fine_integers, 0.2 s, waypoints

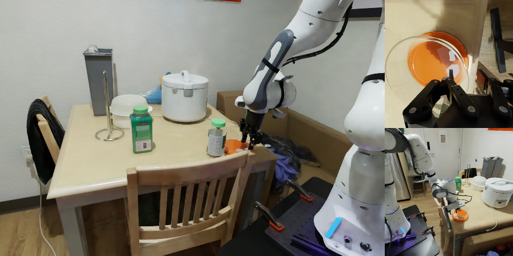R 429 -132 60, 11 -4 -99, -94 31 -12, 50. Camera -59 642 516, 67 -62 -41, -66 -75 6
42853,-13190,5967,-17999,24886,-1485,4957

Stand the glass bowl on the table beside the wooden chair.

42980,-13201,5843,-17993,24881,-1492,5022
